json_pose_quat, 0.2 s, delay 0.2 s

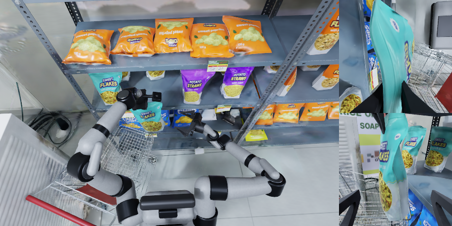R 421 -83 195, 40 91 4, 91 -40 5, 90. L 471 93 261, 12 -20 -97, -99 3 -13, 16. Camera -93 -9 1124, 52 -2 -86, -6 -100 -1
{"right": {"position": [0.421, -0.083, 0.195], "rotation": [0.380, -0.572, -0.392, -0.612], "gripper": 0.090}, "left": {"position": [0.471, 0.093, 0.261], "rotation": [0.027, 0.685, -0.719, 0.114], "gripper": 0.016}}

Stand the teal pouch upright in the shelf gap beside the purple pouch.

{"right": {"position": [0.416, -0.076, 0.197], "rotation": [0.383, -0.569, -0.398, -0.609]}, "left": {"position": [0.465, 0.074, 0.270], "rotation": [0.033, 0.669, -0.734, 0.113], "gripper": 0.000}}
